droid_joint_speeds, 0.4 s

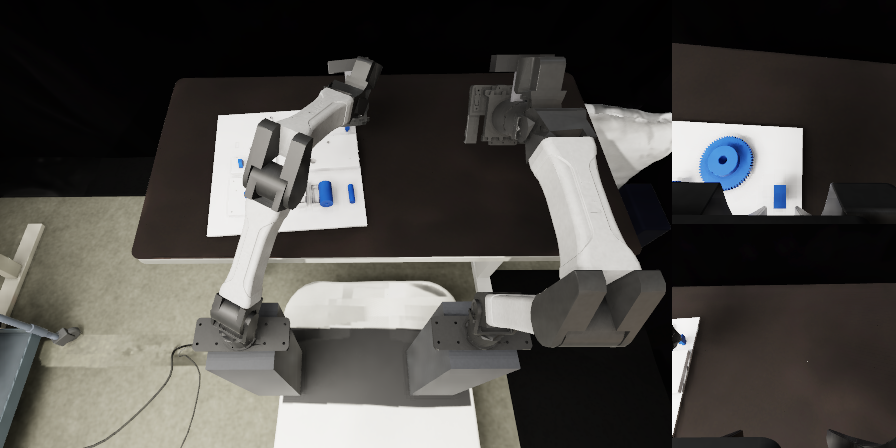R joints 0 71 72 -41 -1 0, 335 -250 237, 77 1 -64, 0 -100 -1, 73. L joints -28 136 116 -30 -24 -27, 538 18 57, 71 8 -70, 12 -99 0, 24. Camera -192 38 848, 47 1 -88, 0 -100 -2

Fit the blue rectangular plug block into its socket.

[0.00, 0.00, 0.00, 0.00, 0.00, 0.00, 0.02, 0.02, 0.09, 0.04, 0.06, 0.01, 0.02, 0.68]
